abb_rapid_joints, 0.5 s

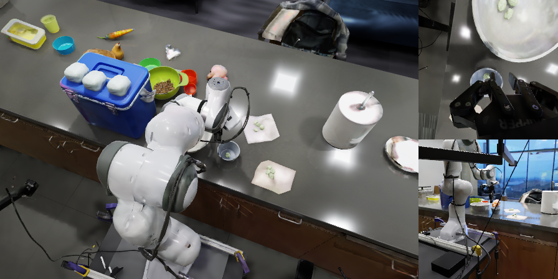R joints -9 -7 5 -141 0 137 70, 474 -36 113, 2 -1 -100, 96 27 2, 36. Camera -138 -203 1141, 49 16 -86, 32 -95 0
MoveAbsJ [-8.8,-6.7,4.7,-140.8,0.1,136.8,69.6], vmax, fine, tool0;
g_MoveTo 36.1;

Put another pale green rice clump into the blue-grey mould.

MoveAbsJ [-0.1,-5.7,11.0,-140.2,1.0,136.0,57.7], vmax, fine, tool0;
g_MoveTo 36.3;
